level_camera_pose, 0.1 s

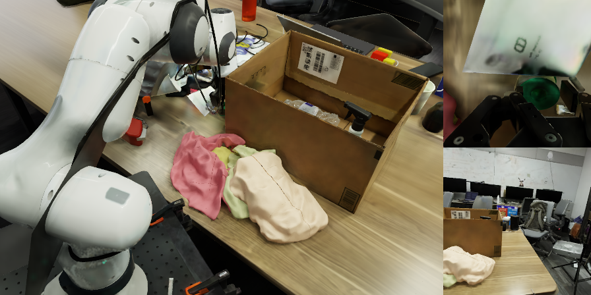R 8 794 985, 4 100 -4, 56 1 83, 50. Camera 845, 0 71 70, 100 0 0
R502699496504600496556501583050

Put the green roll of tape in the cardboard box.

R502680496506600495557500582010
